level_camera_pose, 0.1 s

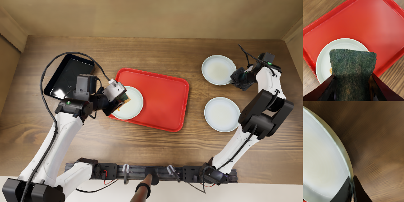R 413 828 398, -20 93 30, 59 36 -72, 3. L -145 692 249, 49 78 38, 63 -1 -78, 40. Camera 874, -1 94 33, 100 1 0
R603707349480593530559536428003 L464673312549578538563499422040

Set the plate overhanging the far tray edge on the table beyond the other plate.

R603714347477594525558534426000 L464673312549578538563499422000
